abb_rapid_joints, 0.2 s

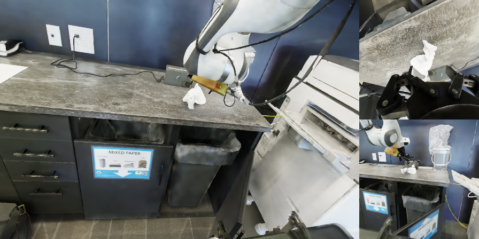R joints 29 36 -22 -108 28 176 13, 762 68 120, 57 -3 -82, 37 90 22, 88. Camera 17 363 433, 81 -25 -53, -18 -97 19
MoveAbsJ [29.3,35.8,-22.4,-108.1,28.5,175.7,12.7], vmax, fine, tool0;
g_MoveTo 88.2;

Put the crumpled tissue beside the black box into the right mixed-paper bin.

MoveAbsJ [34.4,39.4,-29.5,-103.4,28.3,170.7,20.7], vmax, fine, tool0;
